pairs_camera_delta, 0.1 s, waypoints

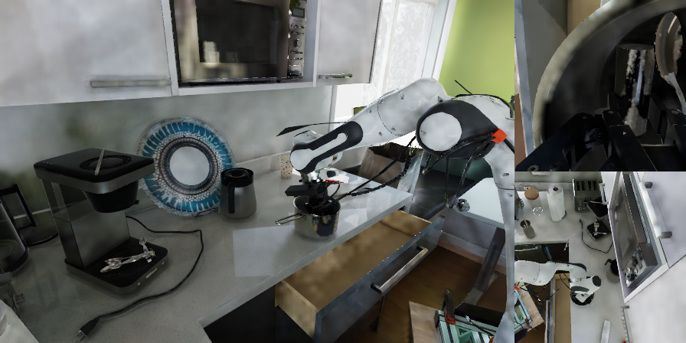R 250 197 962, 27 96 8, -61 11 79, 33. Camera 561, 0 -93 -36

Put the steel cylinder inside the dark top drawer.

position x=-6 y=-16 z=+0 rotation rx=-0.1 ry=-0.1 rz=-0.1 grip=-33
